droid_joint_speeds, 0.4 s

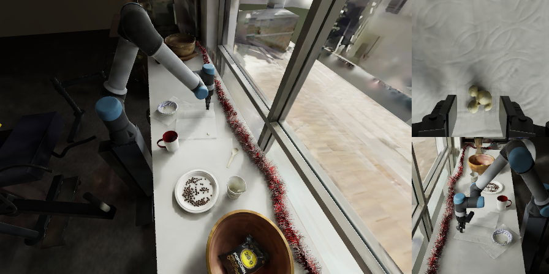R joints -174 -56 109 -143 -90 -157, 559 194 39, 0 1 -100, 30 95 0, 35. Camera 319 -729 836, 15 62 -77, 97 -23 0

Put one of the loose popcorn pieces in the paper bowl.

[0.00, 0.02, 0.00, -0.03, 0.00, 0.00, 0.59]
